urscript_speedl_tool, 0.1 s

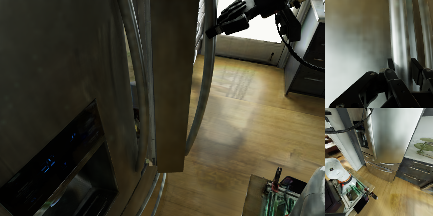R 123 250 561, -80 59 14, -18 -1 -98, 29. Camera 1066, 0 68 74, 100 0 0

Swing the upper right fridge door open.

speedl(in_tool([0.072, -0.093, -0.092, 0.02, 0.00, 0.02]), a=5)
rq_move(255)
